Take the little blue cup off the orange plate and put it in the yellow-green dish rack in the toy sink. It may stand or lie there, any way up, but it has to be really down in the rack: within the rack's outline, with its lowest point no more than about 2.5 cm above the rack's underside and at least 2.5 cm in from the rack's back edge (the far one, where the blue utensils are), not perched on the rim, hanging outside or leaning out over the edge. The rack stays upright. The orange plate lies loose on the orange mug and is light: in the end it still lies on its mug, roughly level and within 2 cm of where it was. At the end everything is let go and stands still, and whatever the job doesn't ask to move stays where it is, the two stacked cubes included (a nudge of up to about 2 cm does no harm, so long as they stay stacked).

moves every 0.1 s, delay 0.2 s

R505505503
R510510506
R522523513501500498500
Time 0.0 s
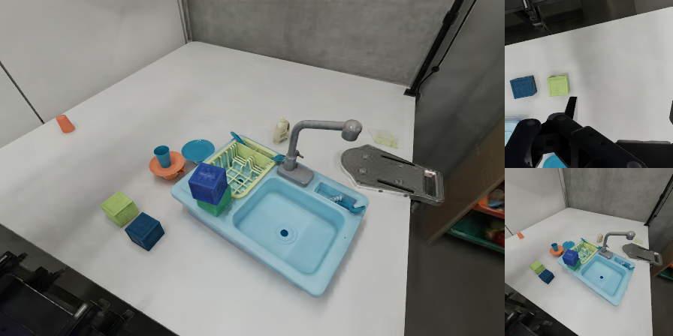C547 R400546346480598492425490566088e395441240

R534534519501499497500
R546546524502498495500
R553554528502497493500
R555559530502497492492
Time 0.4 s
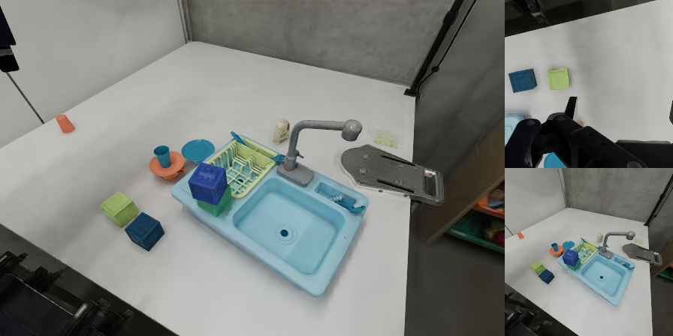C547 R405551349481598494426490566088e397441244

R555560532502496492492
R553561533503496492488
R552561534503496492494
R550563534503496493489
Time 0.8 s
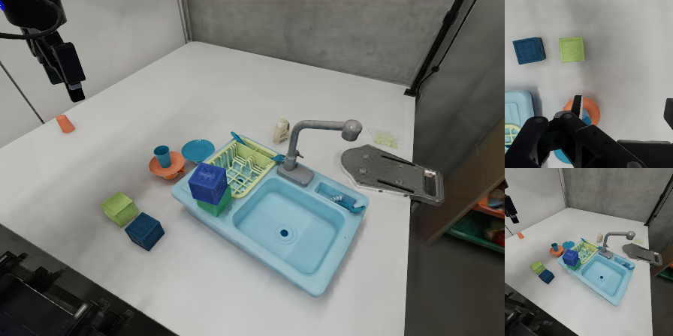C547 R420569356490599497424494565079e403444258

R549565533502497493493
R544564530502497495494
R539562528501498496500
R530555523500498497500
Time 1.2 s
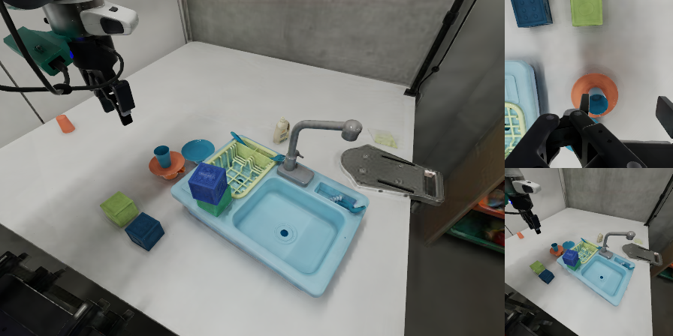C547 R434588364497600500423498563067e411451273

R523547519
R516534515
R511524512
R509512509
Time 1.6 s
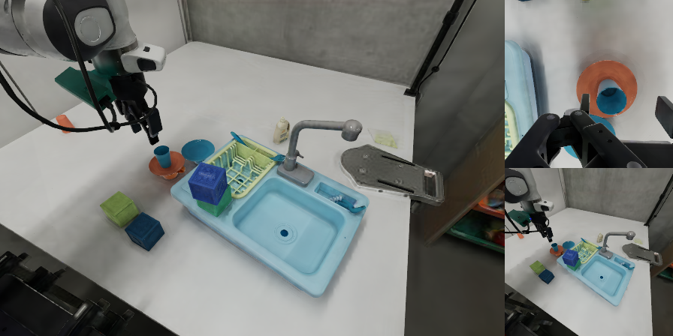C547 R441605368499600500422499563066e417460285

R508504507
R507500506
R507498505
R507499504
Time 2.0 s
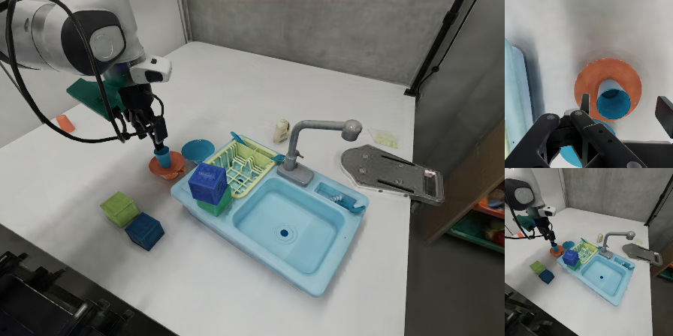C547 R442609370499600500422499563066e419463289

R505500503
R503501501
hold
hold
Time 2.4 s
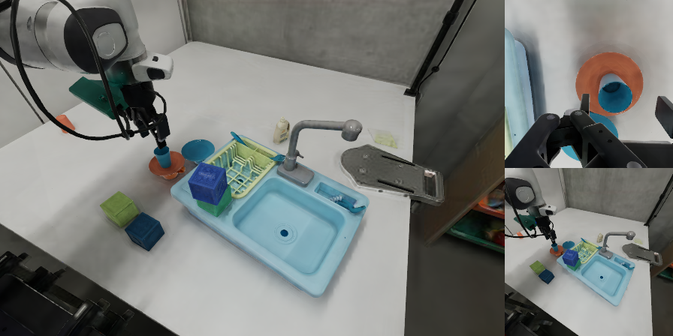C547 R443609371500600500422500562066e419463289

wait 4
R501504501
R502508502
R503520504
R505530506
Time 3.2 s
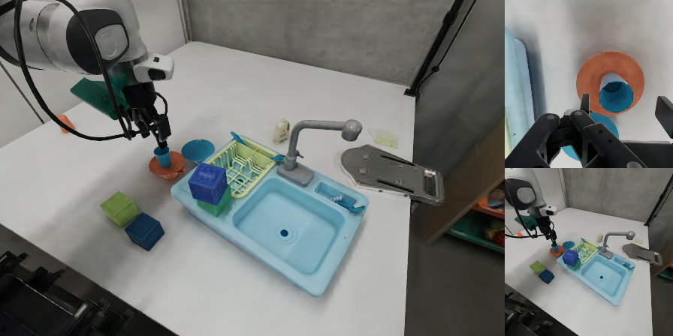C547 R443610371500600500421500562066e419464290

R504534506
R503534506
R501527506
R501519506
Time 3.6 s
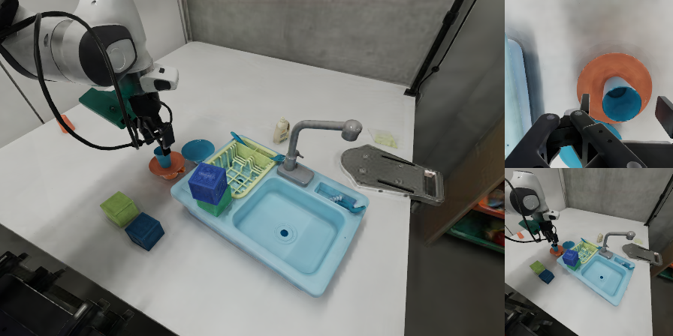C547 R444617371500600499421501562066e421468293

R501510506
R501504505
R500501504
R500500503
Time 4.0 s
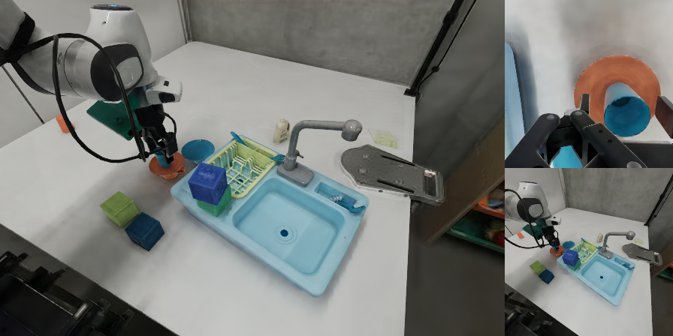C547 R445623371500600499421500562066e422472296

R500500503
R500500502
R500500502501500500460
R499500501501500500460
R500500500501500500460
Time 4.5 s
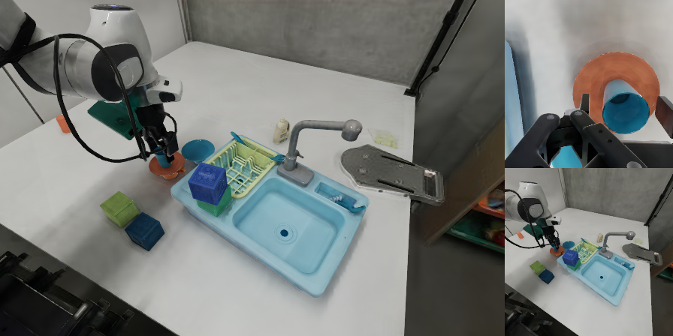C547 R445623372500600500421500562065e422473296

R499500499500500500460
R499500498500500500460
R499500498500500500460
R499500498500500500460
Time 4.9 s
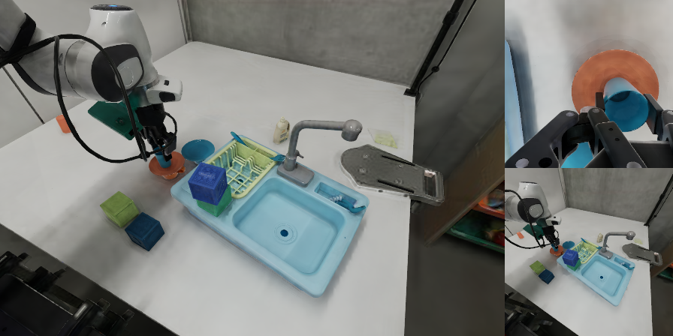C547 R445623373500600500421500562042e422473297

R499500498500500500460
R499500498
R499500498
R499500498
R499500498
R499500498
R499500498
R499500498
R499500498
R499500498
R499500498
R499500498
R499500498
R499492498
R499484498
R503464497
R507444496
R523431492
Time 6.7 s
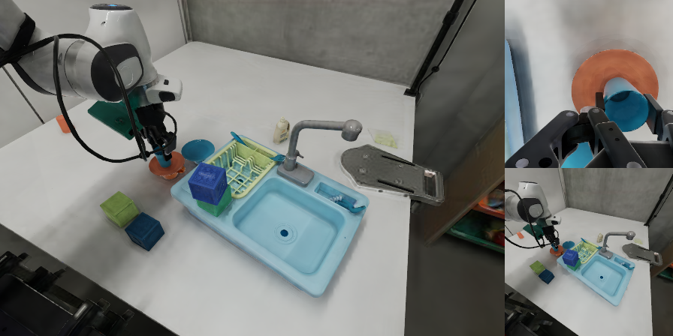C547 R445622373500600501421500562042e422472296

R537424487
R557437483
R569452481499501503490
R575473481499501504490
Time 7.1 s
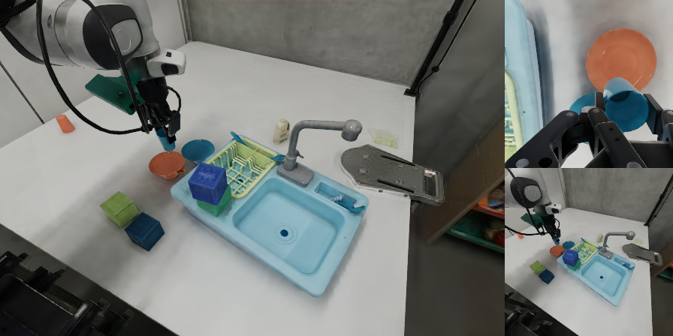C547 R453606374503600501421501561042e421465289

R577487484499500504490
R568498478499500504490
R560504474499500504490
R545511475499500504490
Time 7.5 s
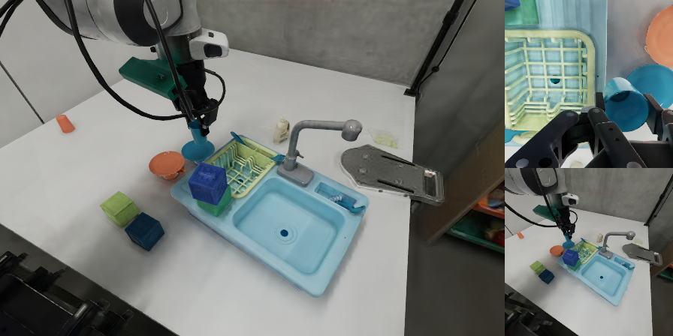C547 R476597366503600501422502562042e427462283

R535514478500500504490
R523514488500500503490
R515513497501500503490
R508508505502500503490
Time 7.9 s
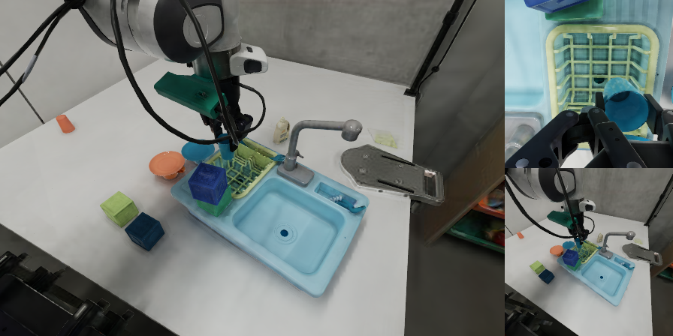C547 R491600356502600499422502562042e433464281

R505504508502500502490
R503500508502500502490
R503498508502500502490
R503497508502500502490
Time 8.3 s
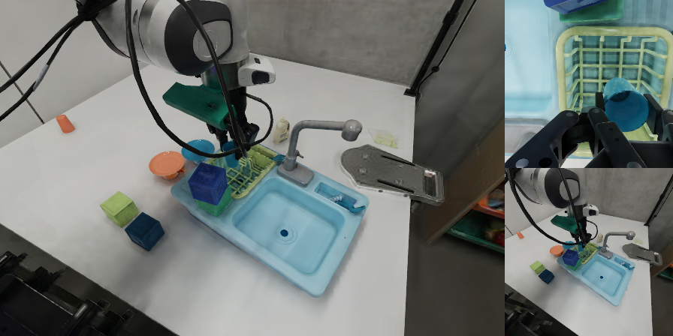C547 R493603354502600498421502562042e435465282

R503498507502500502490
R502498506
R501500503
hold
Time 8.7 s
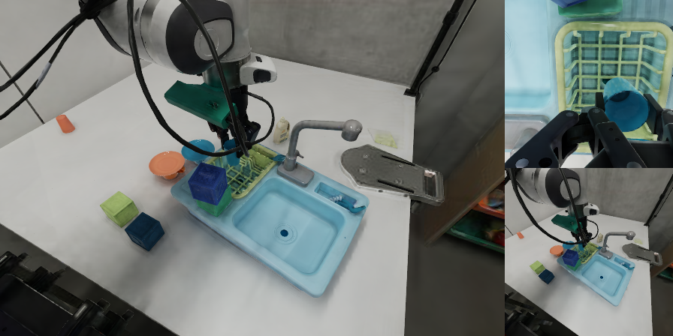C547 R494602355501600500421501562042e435466282

hold
R498500500
R498499499
R498499499
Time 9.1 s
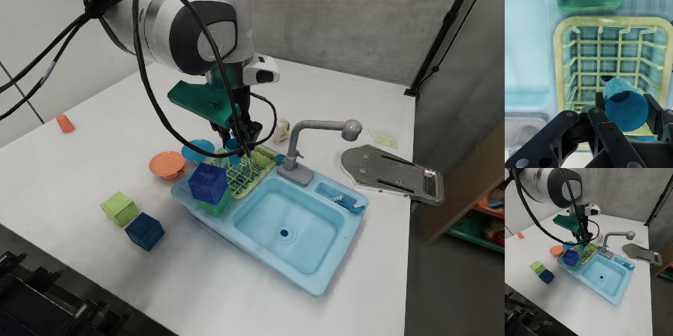C547 R495603356500600501421500562042e436466282

hold
hold
hold
R500505500
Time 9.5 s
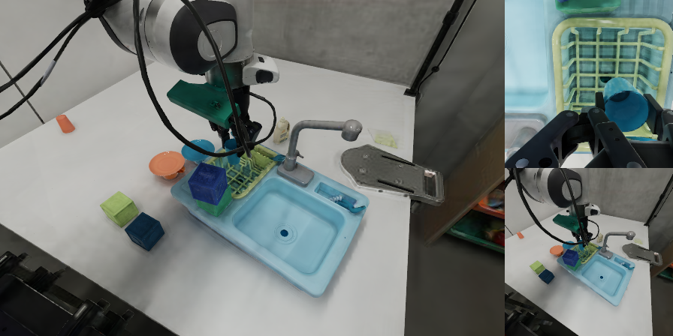C547 R494603356500600500421500562042e436466282

R500512500
R500525501
R500537503
R502542505
R503543506
R504536506
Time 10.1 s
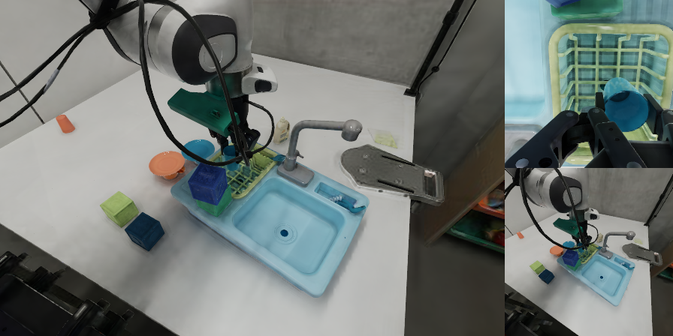C547 R493609355499600499421499562042e438469284

R504529506
R505520506
R505514506
R505508505
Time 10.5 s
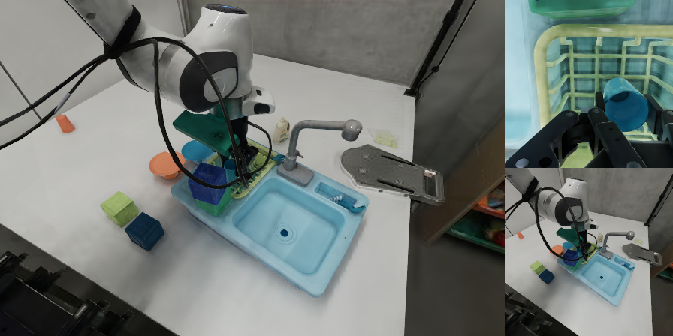C547 R493619355498600499421499562042e441475287

R504505505
R504503504
R504502504
R503502504
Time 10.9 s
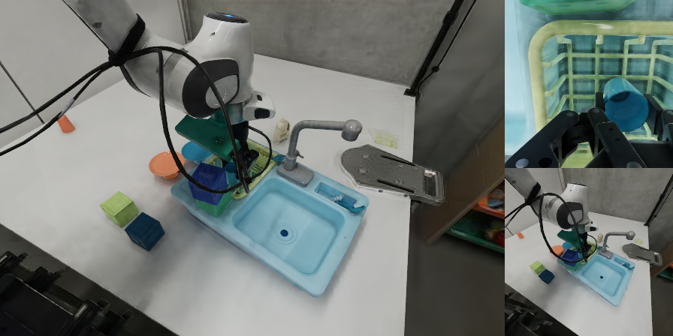C547 R493621356498600499421499562042e441477288

R503502503
R502502502
R502502501
hold
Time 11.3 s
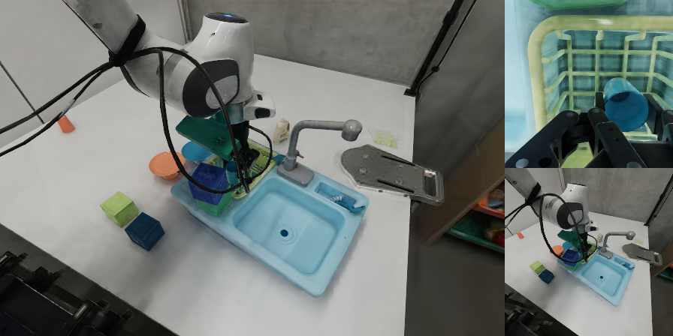C547 R494621356499600500421499562042e441477288

hold
hold
hold
R500499499500500500515
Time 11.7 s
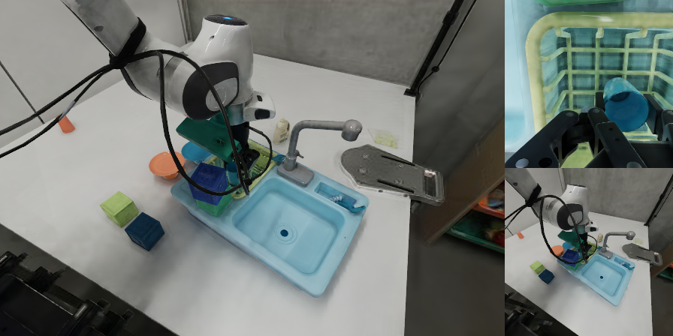C547 R494622357499600501421499562042e442477289

R500499499500500500515
R500499499500500500515
R500499499500500500509
hold
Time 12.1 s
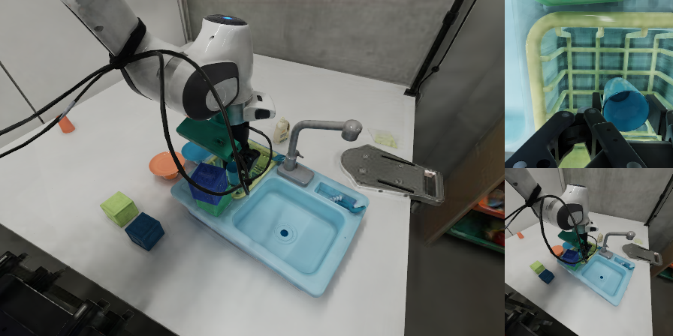C547 R494622357499600501421499562052e442477289

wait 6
R500494499
R500489499
R499474499
R499461499
R497446496499500500517
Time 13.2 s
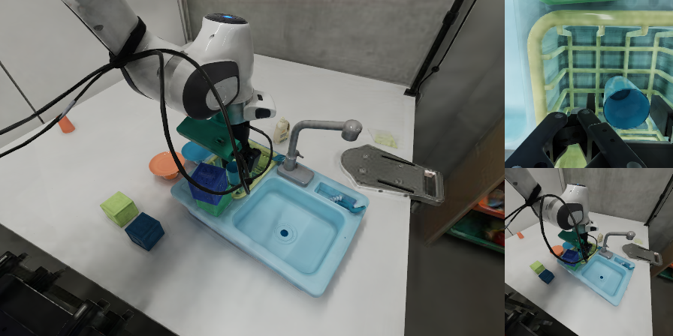C547 R495621357500600501421499562057e441476288

R494435493498500501517
R492437491498500501526
R491442490498500502517
R491458490498500502511
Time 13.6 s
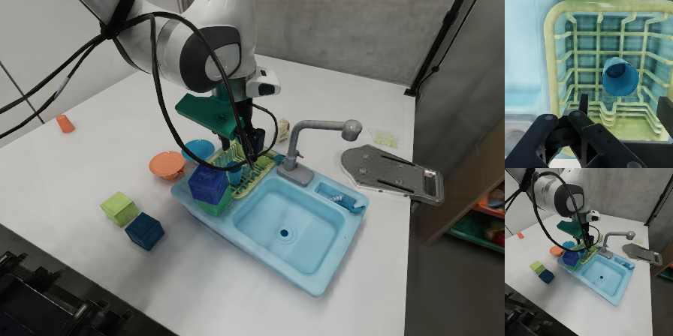C547 R496607359501600502421500562073e438470284

R491472490
R491486491
R491495492
R492499493
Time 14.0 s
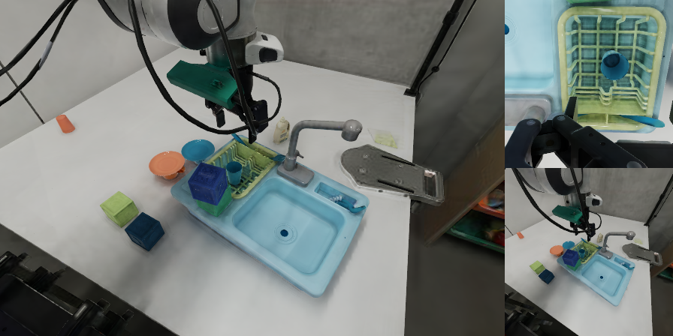C547 R496594358501600502421500562088e434463280

R493499494
R494498496
R496497498
R497497500
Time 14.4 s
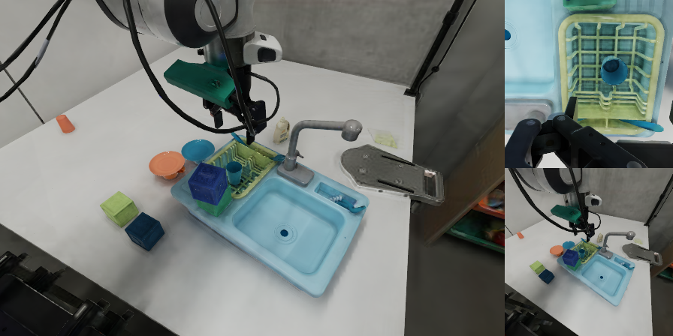C547 R495594357500600501421500562088e434462279

R498498501
R498499501
hold
hold
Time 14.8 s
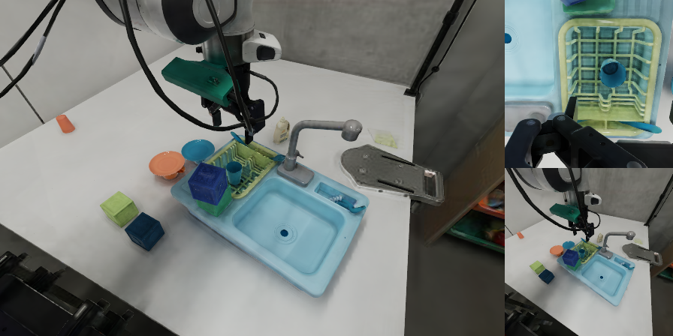C547 R494593356500600500421500562088e433462278

hold
hold
hold
hold
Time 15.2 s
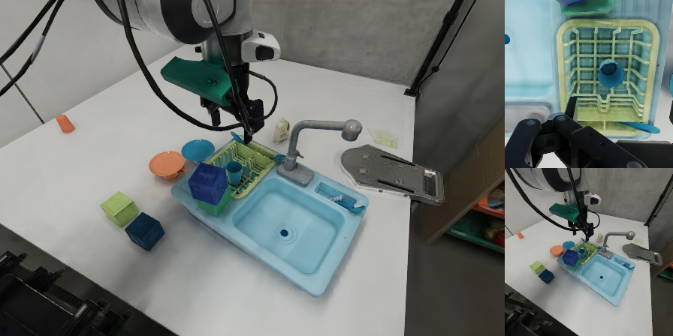C547 R494593356500600500421499562088e433462278

hold
hold
hold
hold
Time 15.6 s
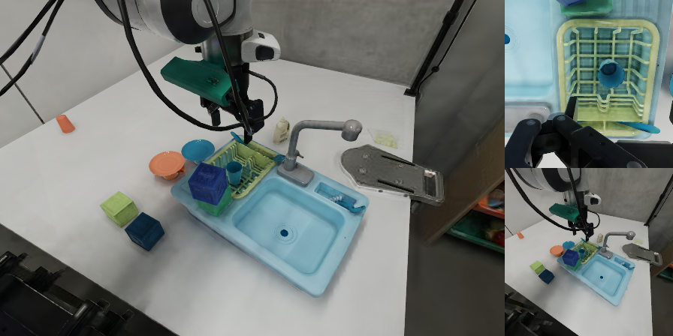C547 R494593356500600500421499562088e433462278

hold
hold
hold
hold
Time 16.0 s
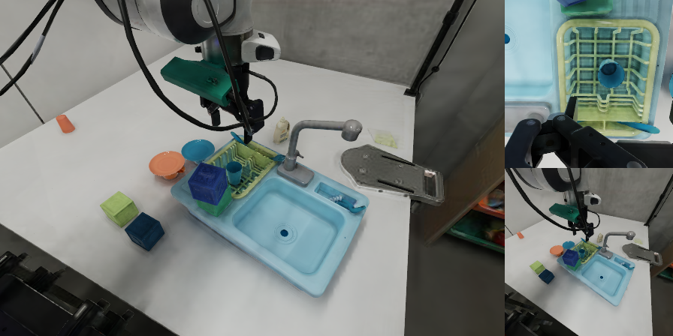C547 R494593356499600500421499562088e433462278

hold
hold
hold
hold
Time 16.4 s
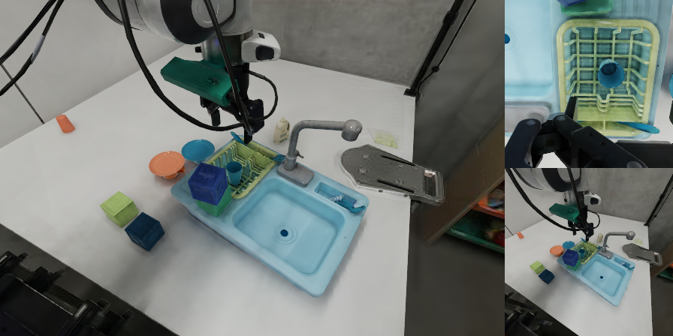C547 R494593356499600500421499562088e433462278

done
